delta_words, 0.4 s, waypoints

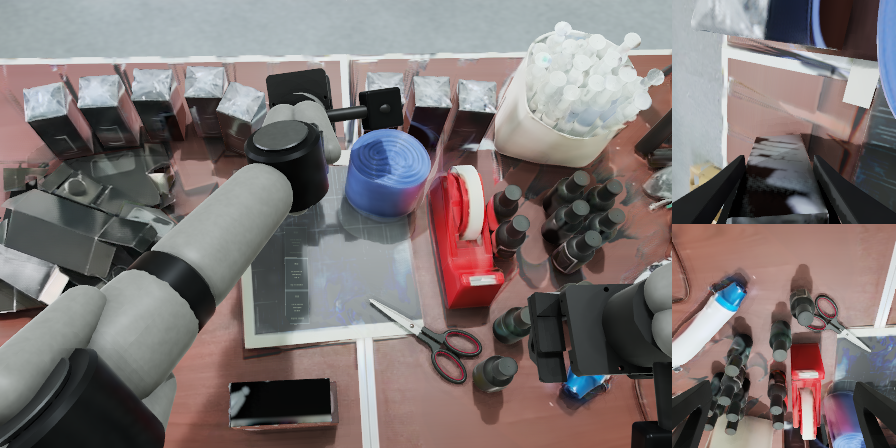R 240 523 91, 0 100 1, -100 0 -4, 89. L -3 662 397, 9 83 56, 16 54 -83, 43. Camera 745, 4 93 36, 100 -4 0

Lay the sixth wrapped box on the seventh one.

L left 6 up 29 near 4 tipaway 1 tipleft 1 close 43
